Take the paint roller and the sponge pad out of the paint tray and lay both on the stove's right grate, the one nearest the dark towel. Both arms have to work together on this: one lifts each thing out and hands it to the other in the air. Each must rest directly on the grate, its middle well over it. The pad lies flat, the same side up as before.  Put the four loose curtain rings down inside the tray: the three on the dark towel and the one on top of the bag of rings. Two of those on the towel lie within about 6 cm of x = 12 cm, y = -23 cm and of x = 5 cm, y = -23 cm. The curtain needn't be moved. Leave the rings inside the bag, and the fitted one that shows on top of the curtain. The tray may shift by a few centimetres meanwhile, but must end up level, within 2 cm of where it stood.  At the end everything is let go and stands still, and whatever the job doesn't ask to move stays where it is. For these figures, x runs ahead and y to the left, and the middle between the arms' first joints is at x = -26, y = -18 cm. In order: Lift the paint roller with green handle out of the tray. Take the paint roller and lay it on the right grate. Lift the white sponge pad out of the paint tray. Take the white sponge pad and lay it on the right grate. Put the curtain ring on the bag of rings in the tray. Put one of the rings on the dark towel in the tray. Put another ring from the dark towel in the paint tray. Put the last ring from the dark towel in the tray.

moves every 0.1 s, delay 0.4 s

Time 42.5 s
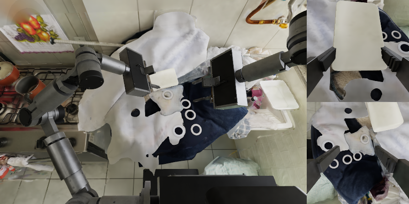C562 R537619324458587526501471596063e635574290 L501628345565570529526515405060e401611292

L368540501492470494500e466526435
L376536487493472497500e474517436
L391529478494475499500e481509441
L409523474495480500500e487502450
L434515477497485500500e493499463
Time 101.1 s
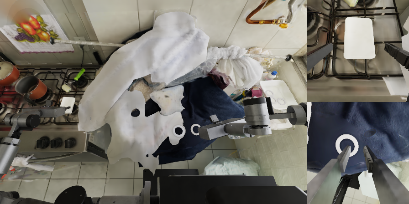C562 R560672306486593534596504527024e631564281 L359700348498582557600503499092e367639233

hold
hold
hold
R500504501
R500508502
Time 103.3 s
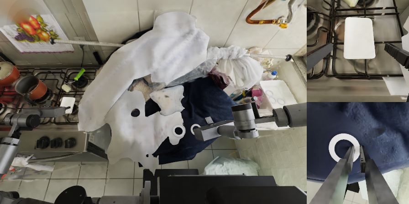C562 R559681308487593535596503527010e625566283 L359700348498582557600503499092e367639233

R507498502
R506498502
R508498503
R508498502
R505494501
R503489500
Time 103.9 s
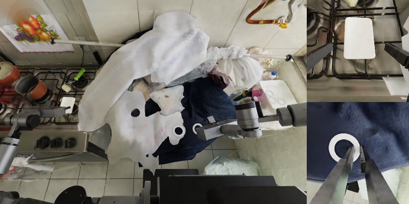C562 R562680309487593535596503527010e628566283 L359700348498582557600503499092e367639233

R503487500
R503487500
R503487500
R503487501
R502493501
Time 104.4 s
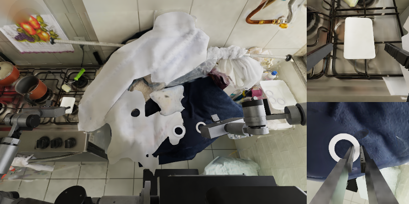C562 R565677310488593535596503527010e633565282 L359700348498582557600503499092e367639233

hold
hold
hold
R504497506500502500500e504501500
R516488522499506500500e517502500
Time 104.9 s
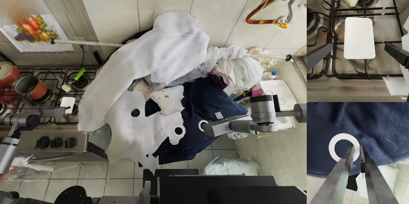C562 R566672310487593535596503527010e637563280 L359700348498582557600503499092e367639233

R534478540498511501500e535506500
R555473551497516503500e550510497
R574473552494519504500e559514493
R589477544491521505500e563520489
R598485531488520507500e562524484
R599493517487518509500e559527479
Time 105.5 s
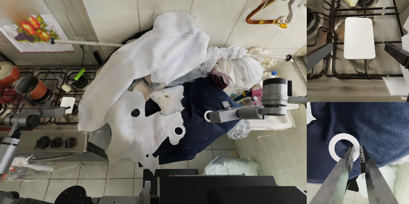C562 R577664322490593535599504516010e647565279 L359700348498582557600503499092e367639233

R591499503488516511500e552528476
R577503493489512511500e542525476
R558505490492509509500e530520481
R533504492495506506500e517513488
R512502497498502502500e506505496
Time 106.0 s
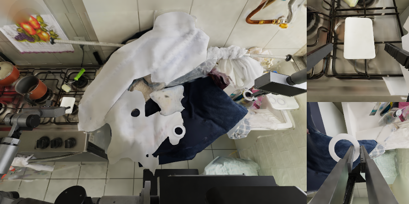C562 R626655340489597520597515480010e678576272 L359700348498582557600503499092e367639233

R502501499
hold
hold
hold
R503504507501502500500e500502502
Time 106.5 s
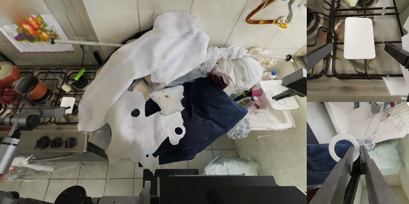C562 R648657337480597511591523467010e690585265 L359700348498582557600503499092e367639233

R514516525503506500500e499507509
R531532545505512498500e498514518
R549547558506517495500e496521524
R567559562507518492500e495527528
R584567558508518488500e495532528
R596569547508517485500e495536526
R600564533508514482500e495538522
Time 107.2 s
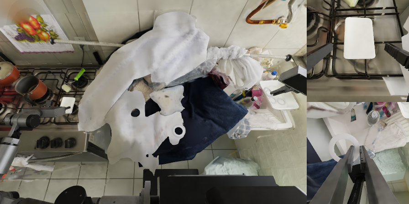C562 R657666352483597520587524457010e690589270 L359700348498582557600503499092e367639233

R595555519506511481500e496537518
R582543508504508482500e496534514
R562530502503504485500e497526509
R535517500502502492500e498515504
R512506499e499505502
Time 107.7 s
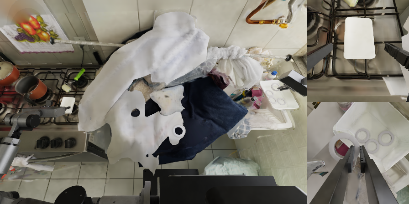C562 R706700378518592535574511434010e687606283 L359700348498582557600503499092e367639233

R502501499
hold
hold
hold
R500505502
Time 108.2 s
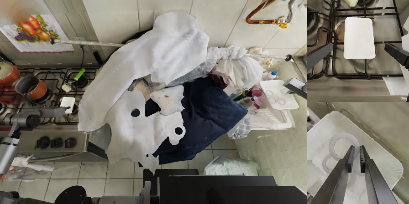C562 R729711379536586537571501429010e686616287 L359700348498582557600503499092e367639233

R500509504
R499511503499500500500
R499511503
R499512503499500501500
R499512502
R499511501
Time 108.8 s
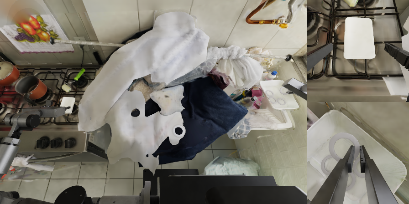C562 R729713380536586537571501429010e685618288 L359700348498582557600503499092e367639233

R500511500
R500509500
R499507500
R500503500500500500515
R500501500500500500515
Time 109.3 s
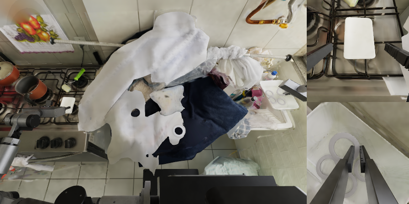C562 R729719381535586536571501429010e682624291 L359700348498582557600503499092e367639233

R500500500500500500508
hold
hold
hold
R499495499
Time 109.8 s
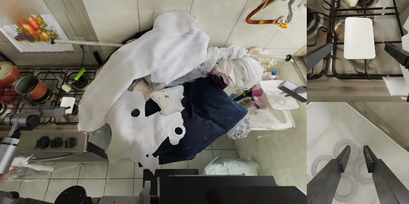C562 R729721381535586536571501429024e682626292 L359700348498582557600503499092e367639233

R499489499
R500487500
R500487499
R499487499
R499487499
R500487499
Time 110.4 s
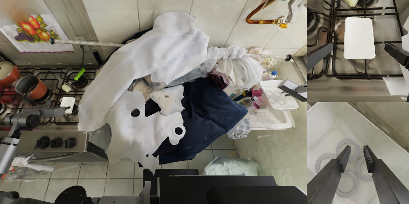C562 R728720381535587536571501430024e682624291 L359700348498582557600503499092e367639233

R500487499
R499493499
hold
hold
hold
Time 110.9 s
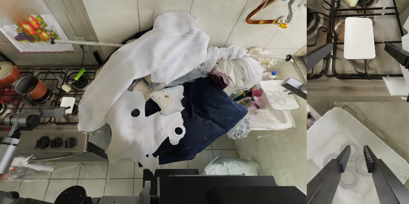C562 R727712381535587536571501430024e684618289 L359700348498582557600503499092e367639233

hold
R500499500500500500540
R501499500500500500540
R500500500500500500533
R500500500500500500520
R500499500500500500507
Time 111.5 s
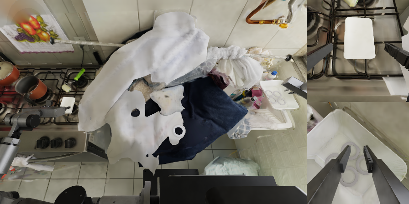C562 R727711380535586536571501430029e684617289 L359700348498582557600503499092e367639233

hold
hold
R498496499e501496498
R493484496e505484493
R488471490e510471485
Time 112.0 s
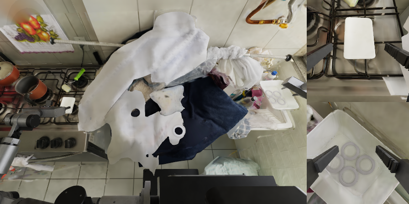C562 R727711380535586536571501430068e684617289 L359700348498582557600503499092e367639233

R487465483e513465478
R488467478e513465474
R491473478e511472476
R495483485e507483483
R498493494e503493493
hold
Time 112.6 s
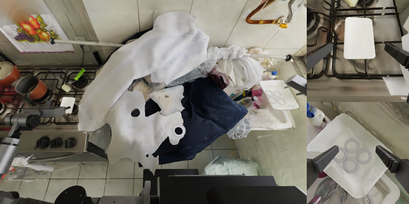C562 R722699374535587536571501430068e688606282 L359700348498582557600503499092e367639233

hold
hold
hold
hold
hold
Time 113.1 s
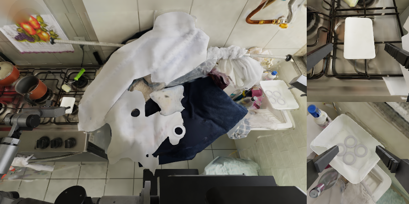C562 R720693369535586536571501430068e691599276 L359700348498582557600503499092e367639233

hold
hold
hold
hold
hold
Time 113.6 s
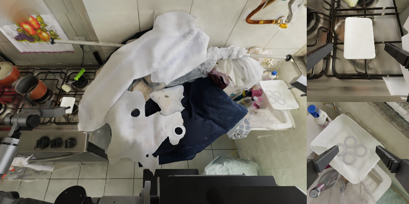C562 R720693369535586536571501430068e691599276 L359700348498582557600503499092e367639233

hold
hold
hold
hold
hold
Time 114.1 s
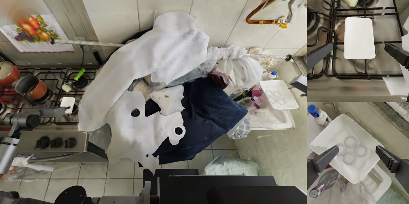C562 R720693369535586536571501430068e691599276 L359700348498582557600503499092e367639233

done
